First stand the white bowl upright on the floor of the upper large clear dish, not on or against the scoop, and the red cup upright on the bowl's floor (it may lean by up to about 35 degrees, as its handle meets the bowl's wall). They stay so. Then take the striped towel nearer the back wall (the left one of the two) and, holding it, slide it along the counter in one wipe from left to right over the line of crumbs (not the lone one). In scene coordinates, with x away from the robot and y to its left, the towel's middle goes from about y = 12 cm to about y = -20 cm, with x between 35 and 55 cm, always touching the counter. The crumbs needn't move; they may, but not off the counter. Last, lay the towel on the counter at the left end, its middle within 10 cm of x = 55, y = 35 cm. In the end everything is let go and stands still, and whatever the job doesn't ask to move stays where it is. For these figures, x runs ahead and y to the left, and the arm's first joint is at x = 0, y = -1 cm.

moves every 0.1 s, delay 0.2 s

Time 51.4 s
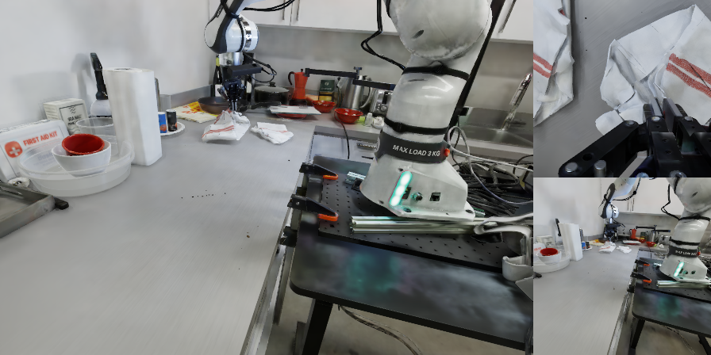C527 R466563521505600507422508438009e525447427

R513458443499497496490
R515469440499498496490
R517479441499499496490
R518485438500500497490
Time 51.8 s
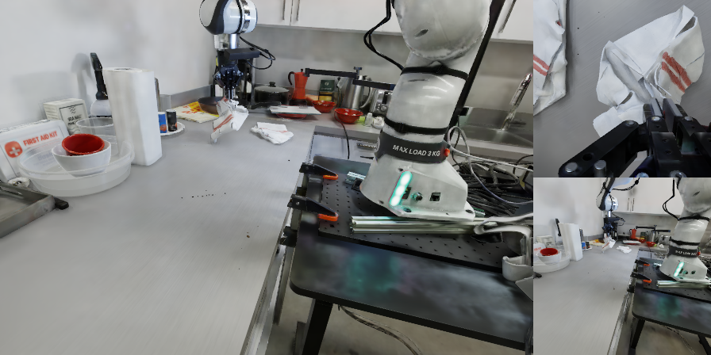C527 R464552510505600507426508433009e528437420

R516487449
R514487448501500498490
R513488447
R512488443502499498490
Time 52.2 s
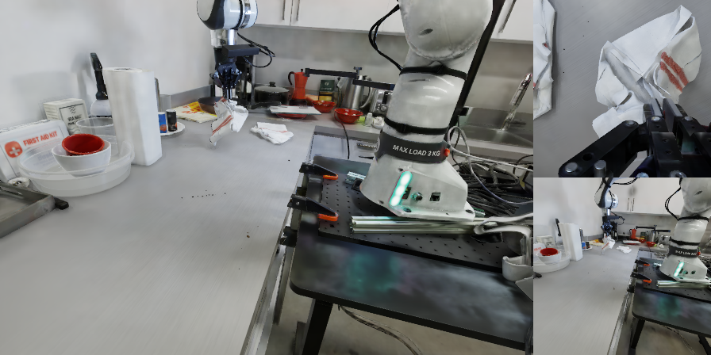C527 R464551497506600506428508431009e531431414

R512488451
R512488449502500499490
R512488447501500499490
R512489443501499499490
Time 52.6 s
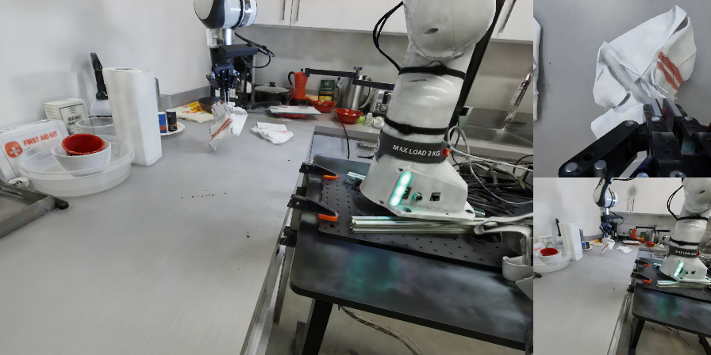C527 R463551485507600506430509429009e533427408

R512489452
R512489450502499500490
R512489448
R512489443502499500490
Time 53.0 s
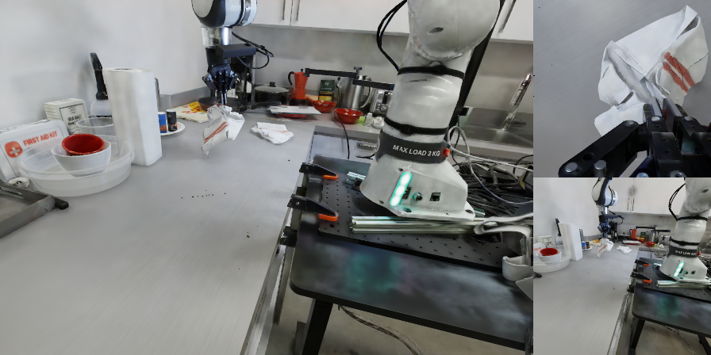C527 R463551473507600506432509427009e535423404

R512489452
R512489450502499500490
R512489450
R512490445502499500490
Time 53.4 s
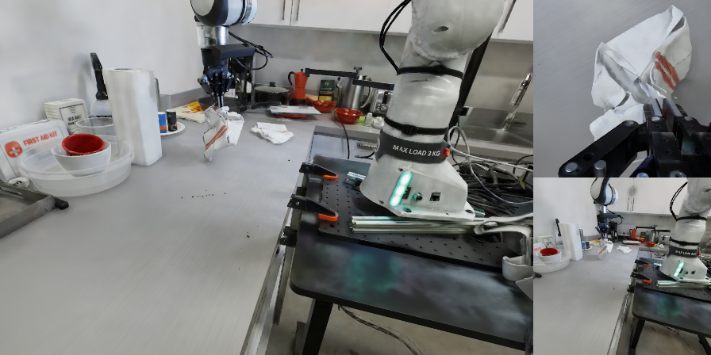C527 R462551461507600506434509426009e538420399

R512490453
R512490452501499500490
R513490451502499500490
R512490447502499500490
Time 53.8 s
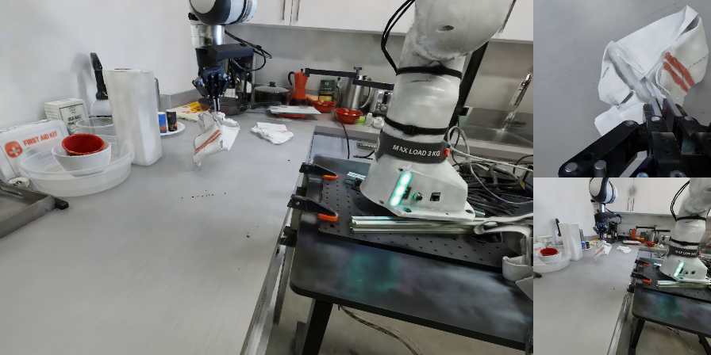C527 R461551449507600506436509424009e540418396

R513490456
R512490454502499500490
R513491453502499500490
R512491449502498500490
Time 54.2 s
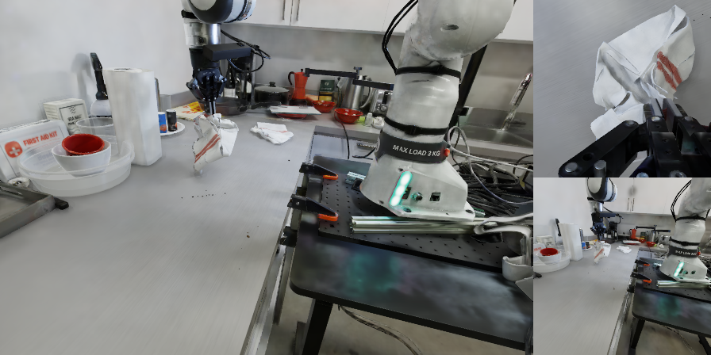C527 R460551437507600506438509422009e543416392

R513491457
R513491457
R513491456502499500490
R513492451
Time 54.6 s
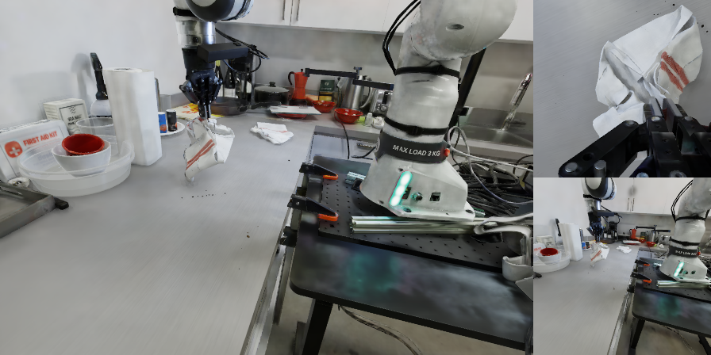C527 R459551424507600506441509420009e544415389

R513492460503499500490
R513492458503499500490
R513492457503499501490
R513492453503499501490
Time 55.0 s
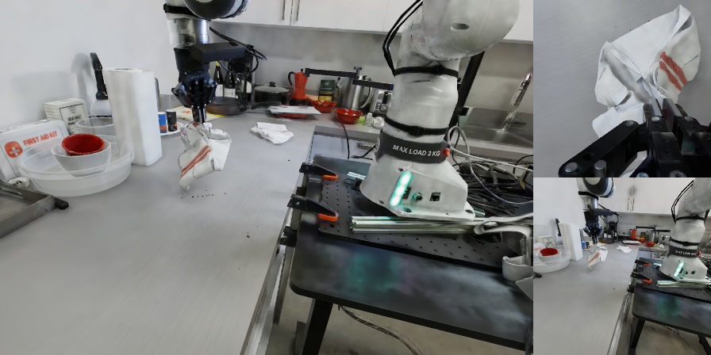C527 R458551412507600506443509418009e545414387

R514492462
R514492461503499500490
R513492460503499500490
R513492455503498500490
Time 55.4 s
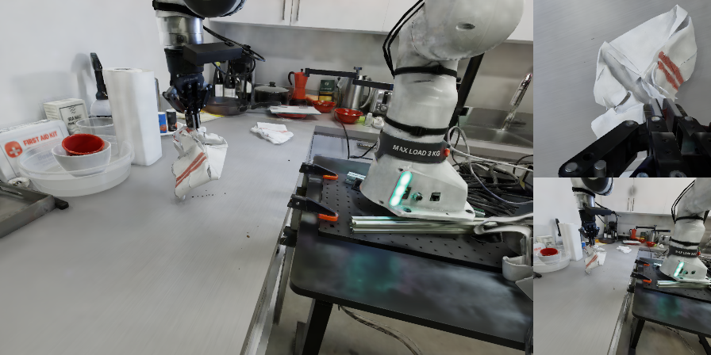C527 R457551400506600506445509417009e546414384

R514492464
R514492463503499500490
R514492463503499500490
R514493458
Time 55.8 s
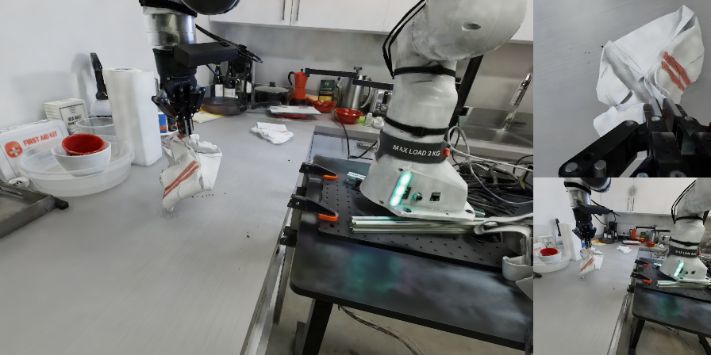C527 R456551388506600506448509415009e546414381

R515493466
R514493464503499500490
R514494466503499500490
R513494465503499499490
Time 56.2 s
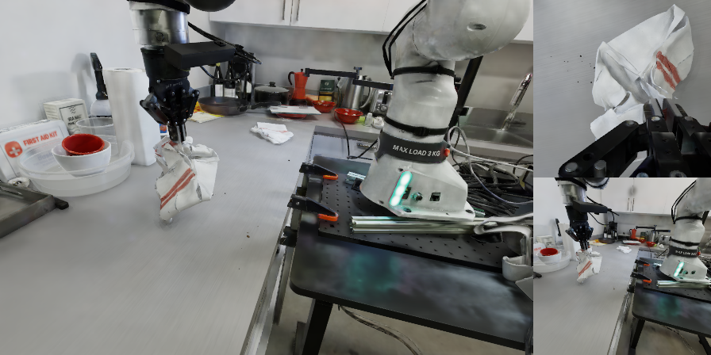C527 R455551376505600507450508414009e546414379

R512495468503500499490
R511495479503501499490
R510495484503501499490
R509495487503501499490
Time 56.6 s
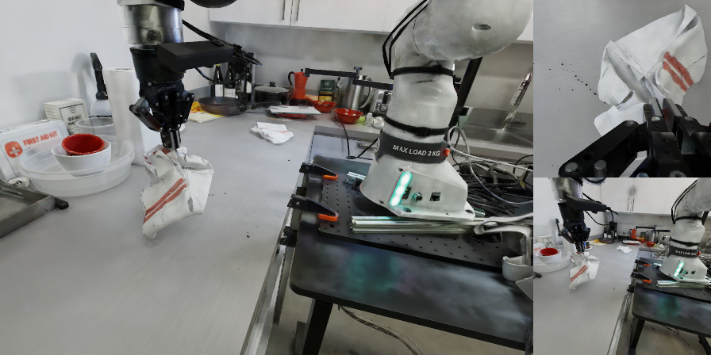C527 R456551365504600507453508412009e546414377

R508496487503501499490
R508496488503501499490
R509496489503501499490
R509496491503502498490
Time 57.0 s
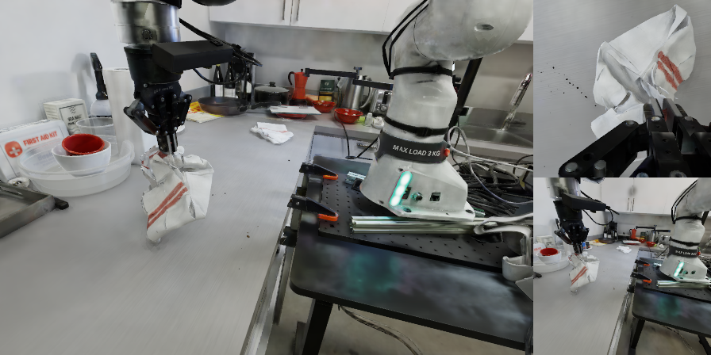C527 R455551361504600506454507412009e546414376

R508496491503502498490
R508496492503502498490
R509496493503502498490
R510496496504502498490
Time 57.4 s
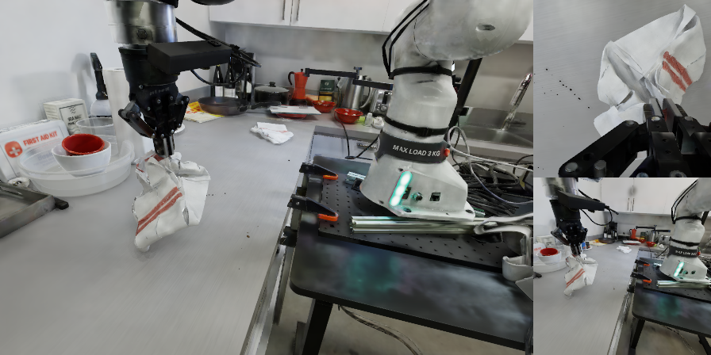C527 R455551358504600506455507411009e545414376

R510495499504502498490
R510495500504502498490
R510495502504502499490
R510495502504502499490
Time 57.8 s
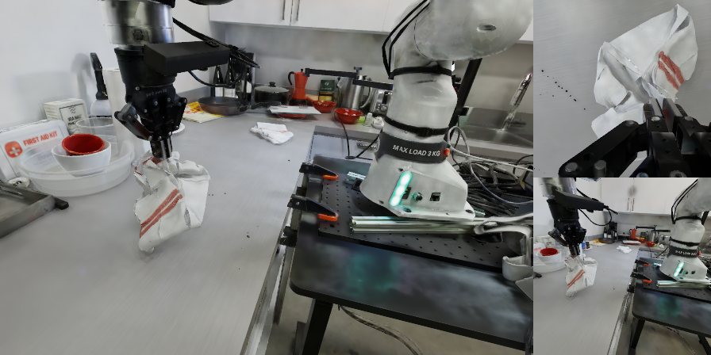C527 R455551356504600506455507411009e544414375

R511495502504502499490
R510495502503502499490
R507494503
R505494504
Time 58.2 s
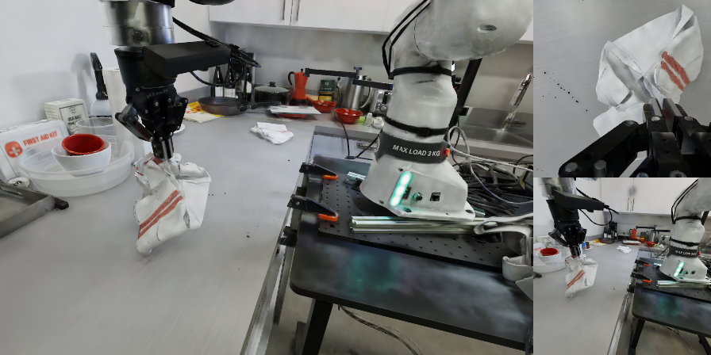C527 R456551356505600508454510412009e545414375

R504495504
R503498503
R503500502
R503502501
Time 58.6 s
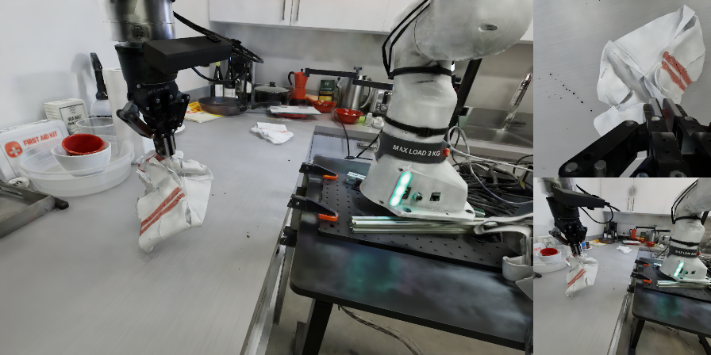C527 R457549356505599509453511412009e546414375

R502502500
hold
hold
R498500499
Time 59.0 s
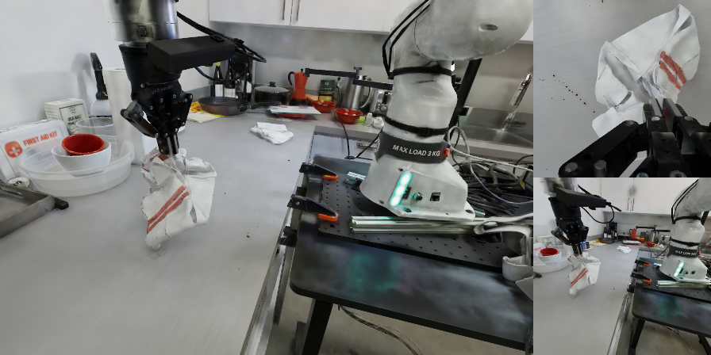C527 R458550357506599510453511413009e547413375

R498500499
R498500499
R498500499
hold
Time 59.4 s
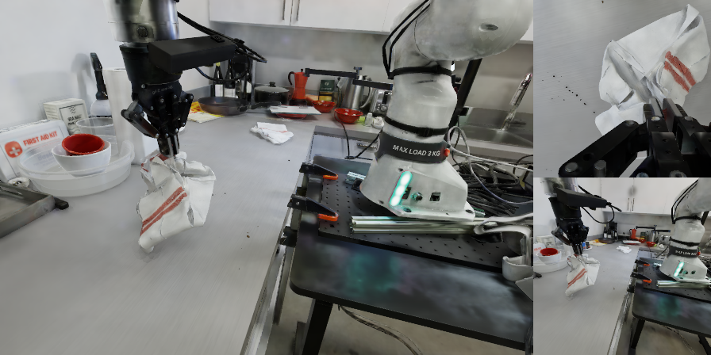C527 R458549357505599509453511412009e547413375

hold
hold
hold
hold
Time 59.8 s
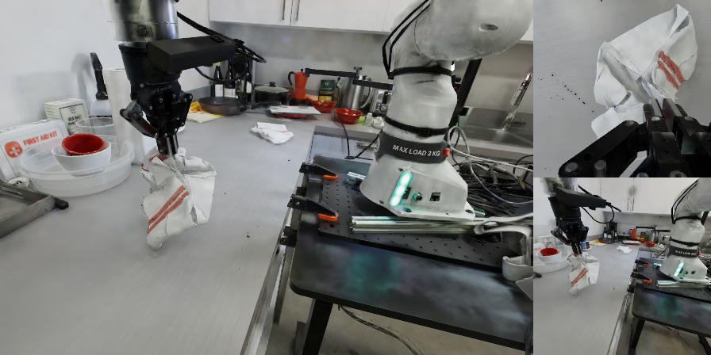C527 R458549356505599509453510412009e547413375

hold
hold
hold
hold
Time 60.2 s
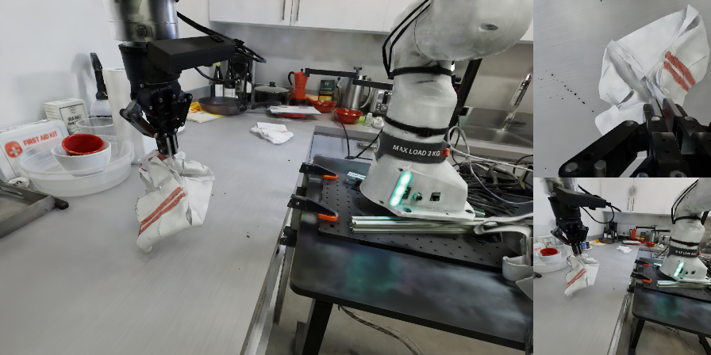C527 R458549356505599509453510412009e547413375

hold
hold
hold
hold
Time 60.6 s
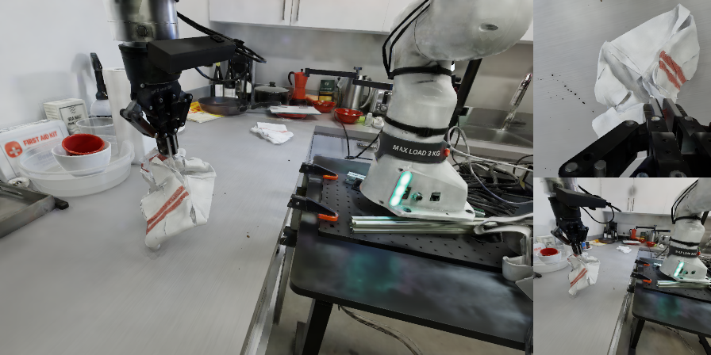C527 R458549357505599509453510412009e547413375

hold
hold
hold
hold
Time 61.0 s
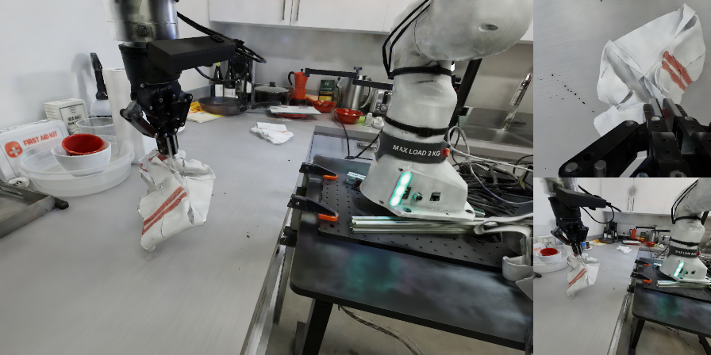C527 R458549357505599509453510412009e547413375

hold
hold
hold
hold
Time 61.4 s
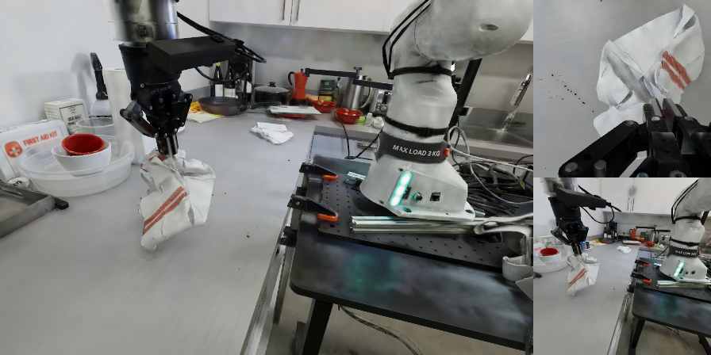C527 R458549357505599509453510412009e547413375

hold
hold
hold
hold
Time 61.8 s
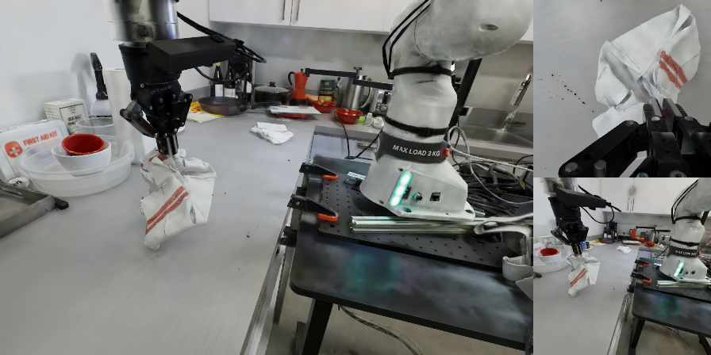C527 R458549356505599509453510412009e547413375

hold
hold
hold
hold
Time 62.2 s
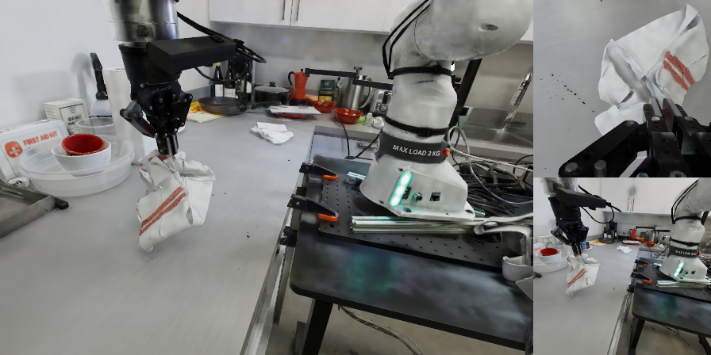C527 R458549356505599509453510412009e547413375

R501512507
R503524514
R505535522
R505543527
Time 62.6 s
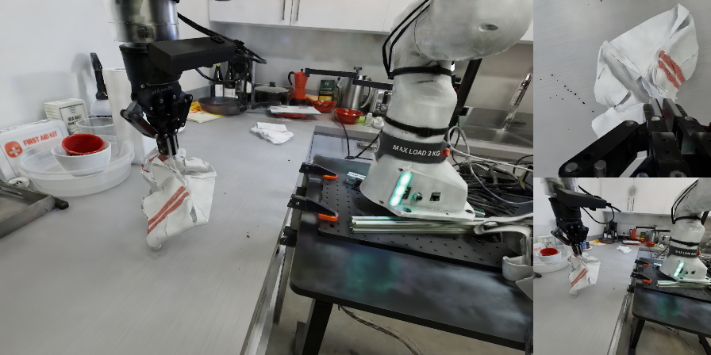C527 R458551357505600509453510413009e545414375

R504539526
R503540525
R503540525
R502536523
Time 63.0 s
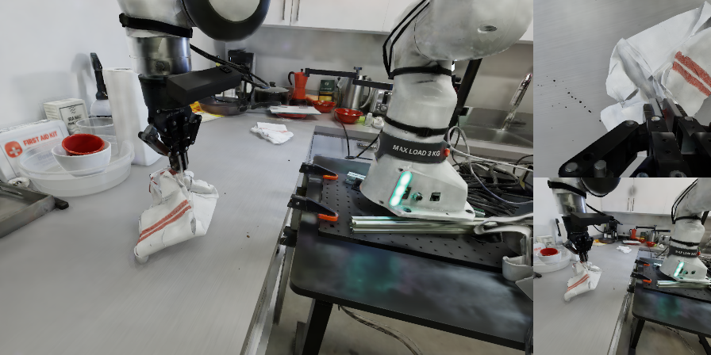C527 R460563364505600508452510413009e540416376

R504535527
R505534530
R504530529
R506522535
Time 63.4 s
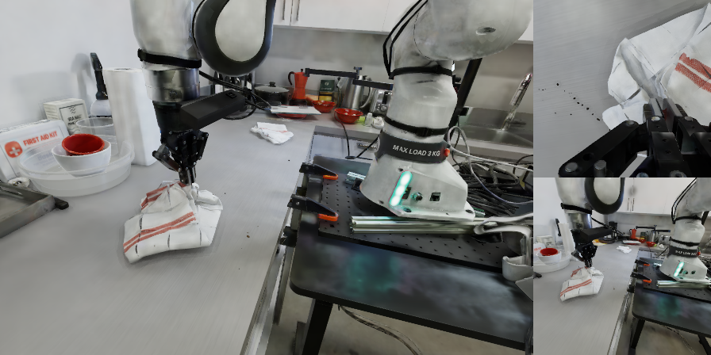C527 R462573372505600509452510413009e533420378

R507514540
R509508546
R507504535
R508502536
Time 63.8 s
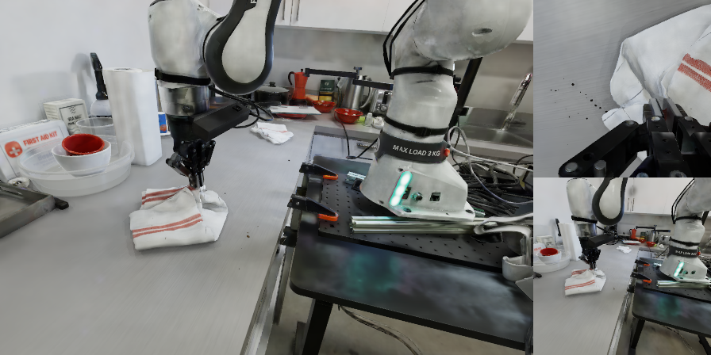C527 R463578382505599509452510413009e529422381

R510501537
R511500543
R510499535
R510498537
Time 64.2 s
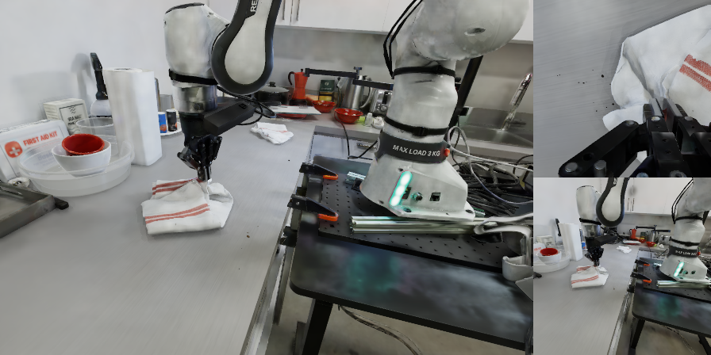C527 R466579393505599509452510413009e530422385

R511497538
R512497543
R510497534
R510497536
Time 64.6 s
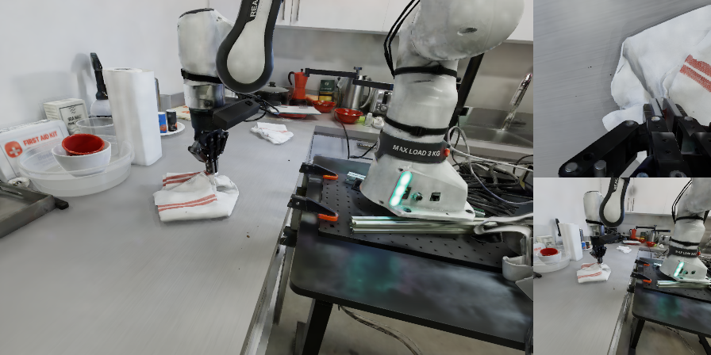C527 R468580405505599509452510413009e530422389

R511496537
R512497542
R510497534
R509497536
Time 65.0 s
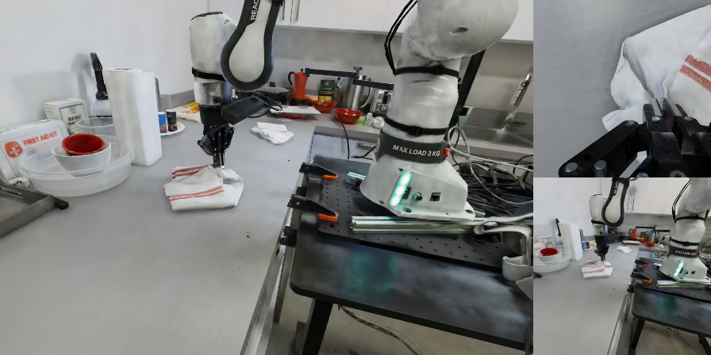C527 R471580416505599509452510413009e531422393

R509497537
R509497543
R506497534
R505497537
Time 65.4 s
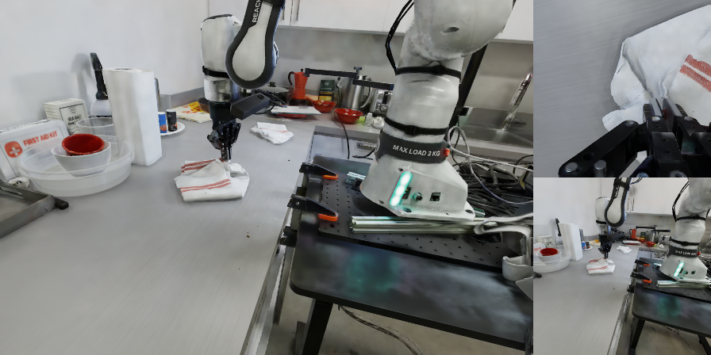C527 R475580427505599509453510412009e533422397

R504498539
R505499544
R504501536
R505502538
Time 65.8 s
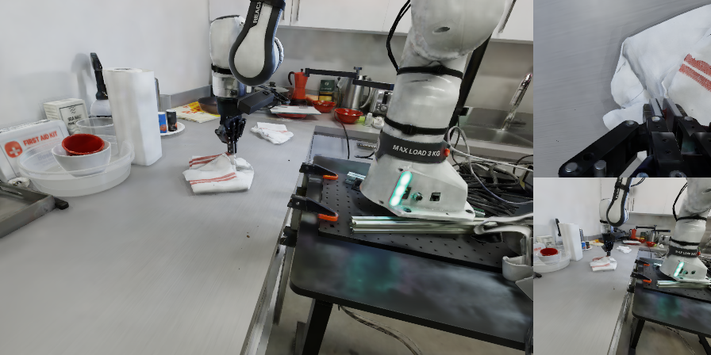C527 R477578438504599509453510412009e534422400

R504503537
R504503538
R504503536
R502504525
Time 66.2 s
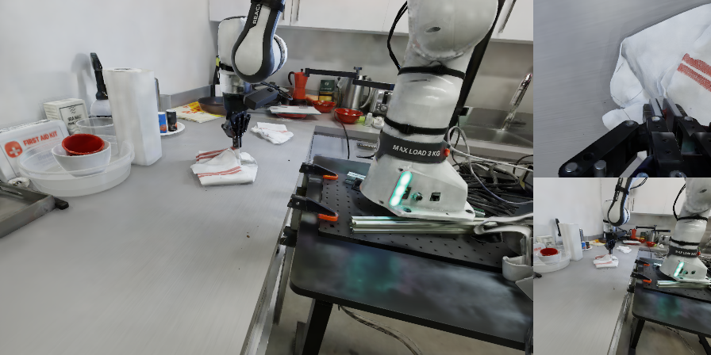C527 R480578448504599510453510412009e535423404

R501504520
R500503517
R499503516
R500503516
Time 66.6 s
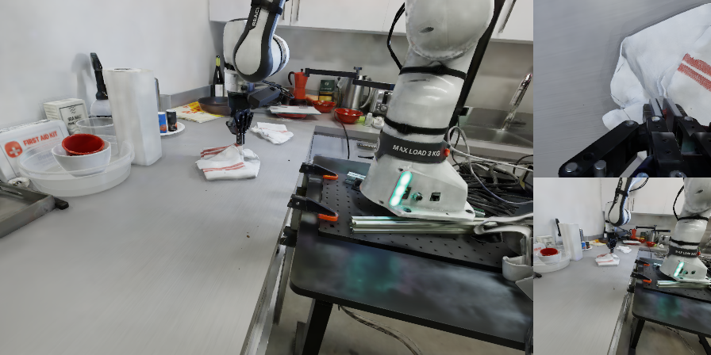C527 R481578455503599510453511412009e536424407

R500503515
R501503513
R500502512
R500502512
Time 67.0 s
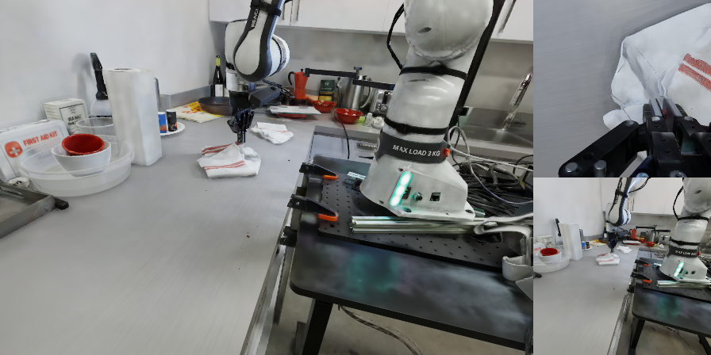C527 R482578459503599510453511412009e536425408

R500502510
R499503507
R499503504
R498503503
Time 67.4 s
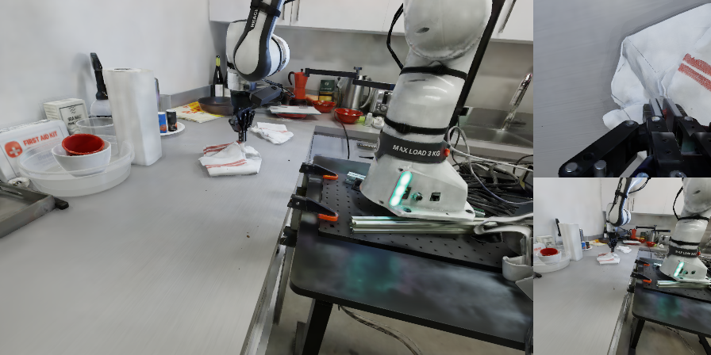C527 R482578462503599511453511412009e536425409

R498502502
R498502502
R498502502
R498502501
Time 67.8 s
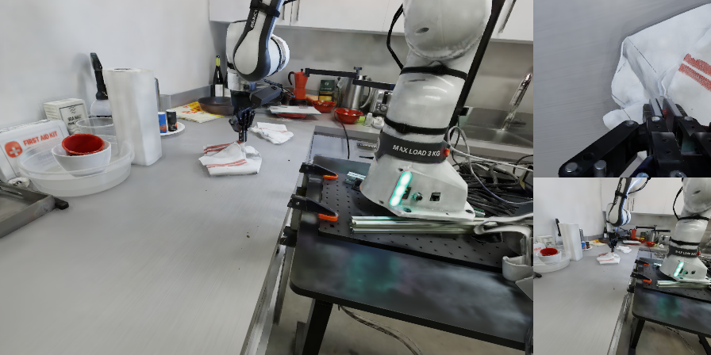C527 R482579462504599510453511412009e535426410

hold
hold
hold
hold
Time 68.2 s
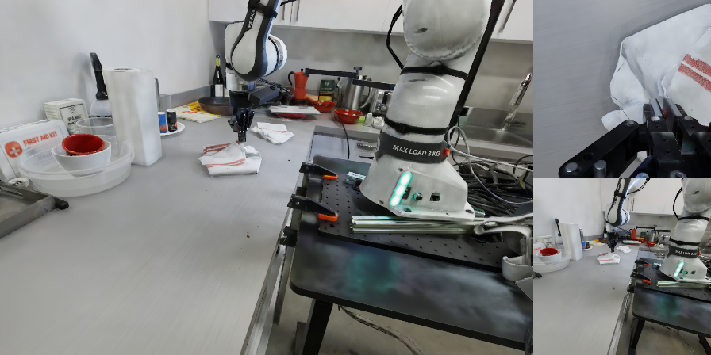C527 R482579463505599509453510412009e535426410

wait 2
R500485497
R500471495
R499448491
R498429486
R496421474
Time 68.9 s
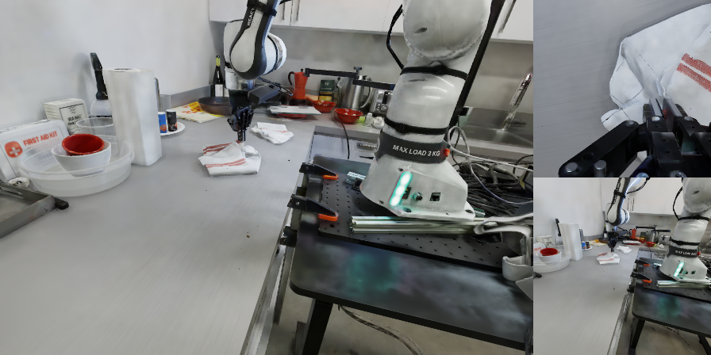C527 R481576462506599509453510412009e538424408

R495421463
R494439452
R494457446
R494472446
